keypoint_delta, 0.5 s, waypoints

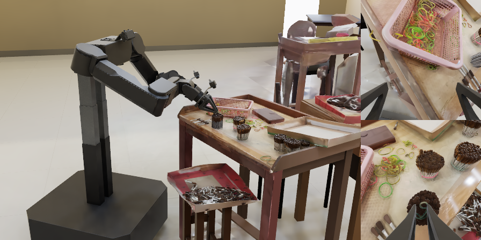R 161 615 1814, 76 62 -19, -23 -1 -97, 15. L 85 630 2046, 72 63 -30, -5 -37 -93, 99. Camera 695, 0 34 94, 100 0 0

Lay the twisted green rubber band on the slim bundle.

R503504498501500494502500503
